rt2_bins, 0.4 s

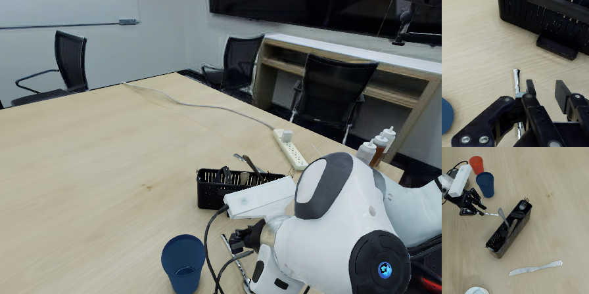R 499 309 81, 57 -33 -75, -48 -88 2, 29. Camera 367 607 546, 48 -66 -58, -78 -62 5

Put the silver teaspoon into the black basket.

0 110 147 114 116 105 134 169
